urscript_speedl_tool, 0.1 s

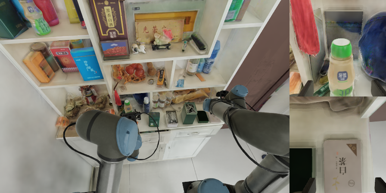R 517 903 578, 0 98 17, 100 0 2, 88. L -136 850 568, -21 34 92, 98 0 22, 87. Camera 972, -2 77 64, 100 2 0

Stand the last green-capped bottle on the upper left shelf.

speedl(in_tool([0.000, 0.000, 0.000, 0.00, 0.00, 0.00]), a=5) # right
rq_move(1) # right
speedl(in_tool([-0.035, -0.003, 0.042, 0.00, 0.00, 0.00]), a=5) # left
rq_move(0) # left
